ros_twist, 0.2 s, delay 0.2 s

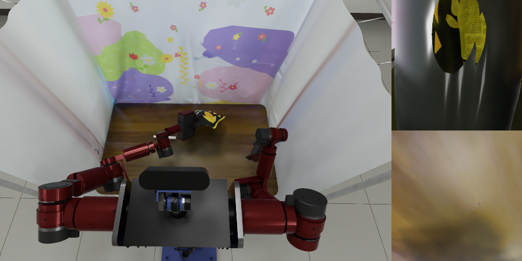R 366 -344 143, 12 22 -97, -88 48 0, 78. L 547 -58 150, 58 -66 -48, -61 3 -79, 42. Camera -89 -49 1257, 46 1 -89, 2 -100 0

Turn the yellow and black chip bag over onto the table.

right_twist: {linear: {x: 0.000, y: 0.000, z: 0.000}, angular: {x: 0.00, y: 0.00, z: 0.00}}
right_gripper: {position: 0.078}
left_twist: {linear: {x: 0.034, y: 0.014, z: -0.111}, angular: {x: 0.56, y: -0.13, z: -0.14}}
left_gripper: {position: 0.040}
